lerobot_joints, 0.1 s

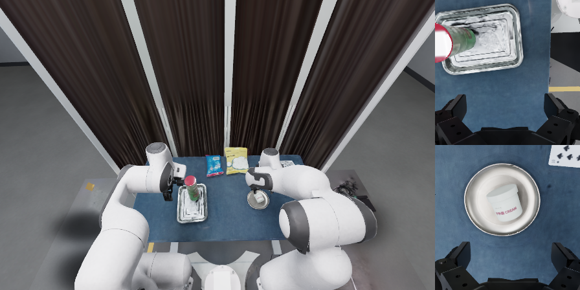R joints 16 -3 -13 -147 -3 136 -39, 410 -230 141, -13 -3 -99, -1 -100 3, 85. L joints 1 -40 -1 -153 1 113 45, 333 254 313, 0 3 -100, -100 1 0, 85. Camera -105 2 1150, 66 3 -75, 1 -100 -3
{"right_j1.pos": 16.1, "right_j2.pos": -3.4, "right_j3.pos": -13.2, "right_j4.pos": -147.3, "right_j5.pos": -2.5, "right_j6.pos": 136.4, "right_j7.pos": -39.3, "right_grip.pos": 100, "left_j1.pos": 0.8, "left_j2.pos": -40.3, "left_j3.pos": -1.1, "left_j4.pos": -153.2, "left_j5.pos": 1.1, "left_j6.pos": 112.7, "left_j7.pos": 45.4, "left_grip.pos": 100}

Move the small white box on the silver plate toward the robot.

{"right_j1.pos": 16.7, "right_j2.pos": 7.6, "right_j3.pos": -12.7, "right_j4.pos": -141.7, "right_j5.pos": -1.2, "right_j6.pos": 139.2, "right_j7.pos": -57.1, "right_grip.pos": 100, "left_j1.pos": 0.8, "left_j2.pos": -40.3, "left_j3.pos": -1.1, "left_j4.pos": -153.2, "left_j5.pos": 1.1, "left_j6.pos": 112.7, "left_j7.pos": 45.4, "left_grip.pos": 100}
